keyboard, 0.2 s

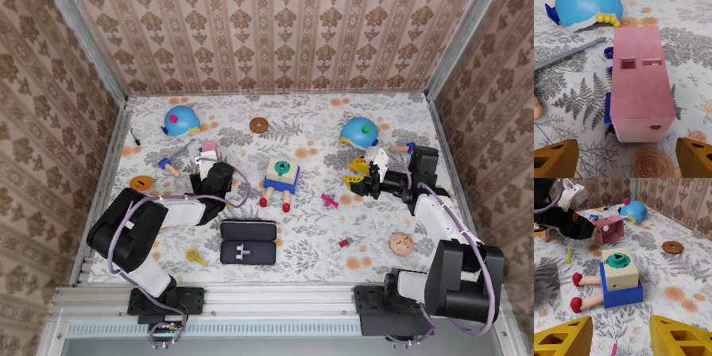R 201 773 449, -86 27 43, 44 -1 90, 36. L -201 889 523, -23 53 82, 97 3 25, 62. Camera 958, -2 87 49, 100 3 0

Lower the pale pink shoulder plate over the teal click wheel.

L> a2 f4 w6 x1
